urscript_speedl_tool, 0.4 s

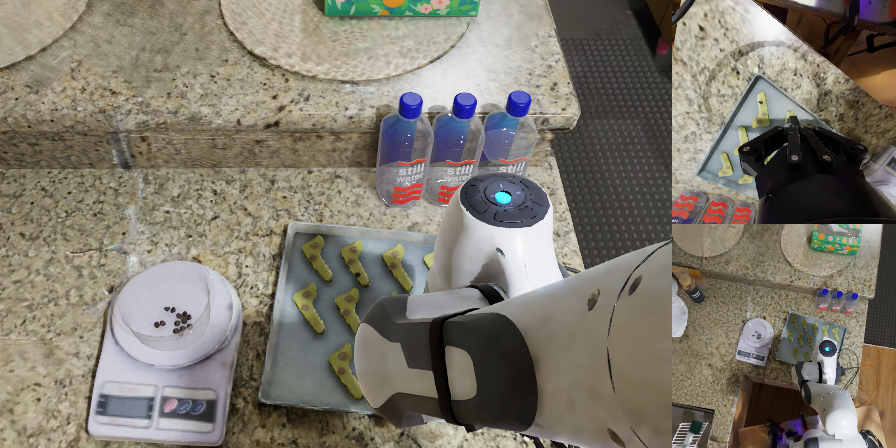R 139 785 353, 1 100 -1, -88 0 -48, 0. Camera 812, 2 80 60, 100 -2 0

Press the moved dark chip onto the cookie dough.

speedl(in_tool([0.003, 0.002, 0.014, 0.00, 0.00, 0.00]), a=5)
rq_move(255)
